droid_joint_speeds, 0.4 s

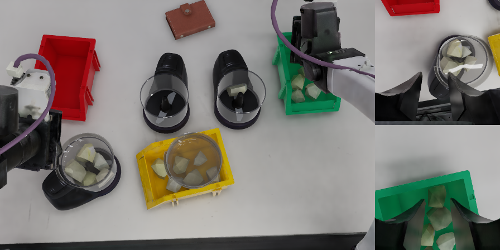R joints 11 113 71 -3 20 6, 492 -265 63, 73 -21 -65, -14 -98 16, 40. L joints -11 55 52 -49 0 -1, 231 263 171, 57 -10 -81, -18 -98 0, 40. Camera -1 13 868, 36 0 -93, -1 -100 0

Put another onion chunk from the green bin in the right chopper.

[-0.02, 0.13, 0.07, 0.00, 0.01, 0.01, 0.54, 0.00, 0.00, 0.00, 0.00, 0.00, 0.00, 0.53]
